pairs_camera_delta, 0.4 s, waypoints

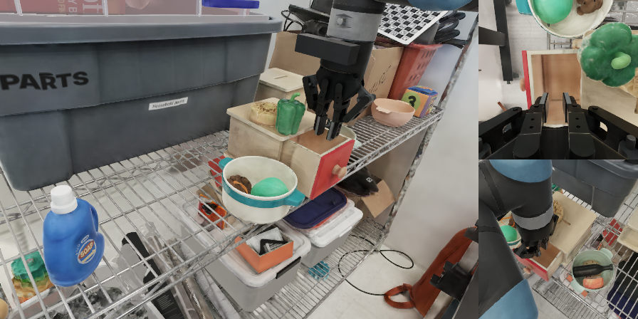R 160 -59 568, -9 86 51, -69 -42 59, 19. Camera 346, 9 -85 -51

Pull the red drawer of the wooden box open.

position x=-1 y=+7 z=+4 rotation rx=+0.1 ry=+0.0 rz=-0.2 grip=-1
